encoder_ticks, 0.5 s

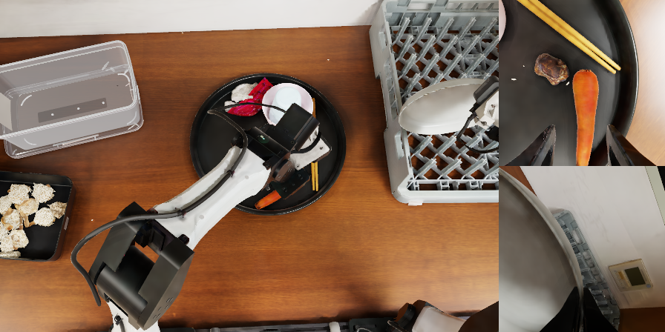R joints -35 80 61 -8 -40 -77, 397 -397 278, 93 13 -36, 37 -47 80, 3. L joints -41 110 83 -43 3 14, 319 -49 97, 20 -27 -94, -83 -55 -2, 40. Camera 28 47 893, 37 -2 -93, -5 -100 0
1651,2960,2743,1951,1596,1173,3,1578,3298,2992,1554,2082,2212,40

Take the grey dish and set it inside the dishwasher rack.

1640,2977,2773,1940,1579,1159,0,1577,3313,2986,1549,2084,2217,40
